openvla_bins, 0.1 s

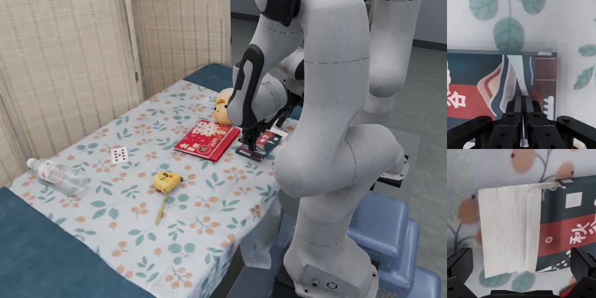R 187 -84 1377, -43 81 41, -54 13 -83, 85. L 99 -11 1261, 10 71 69, -57 61 -54, 1. Camera 775, 0 -81 -59

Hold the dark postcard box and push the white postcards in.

126 129 126 127 128 129 255 128 128 128 128 128 128 0
